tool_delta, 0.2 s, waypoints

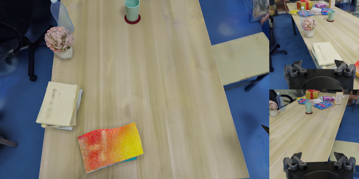R 414 595 170, -38 58 72, 89 0 46, 90. L -470 600 112, 27 58 77, 95 -4 -31, 90. Camera 859, -2 91 42, 100 2 0

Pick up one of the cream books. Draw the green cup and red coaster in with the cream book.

R500496504501500500500 L498499503499501496500
